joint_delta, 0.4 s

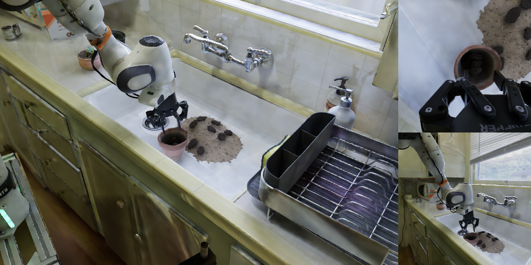R joints 9 19 -6 -133 9 162 102, 557 26 138, 15 3 -99, 95 -29 13, 48. Camera 91 -843 918, 43 64 -63, 83 -56 0

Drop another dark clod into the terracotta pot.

R475536526565484444364501
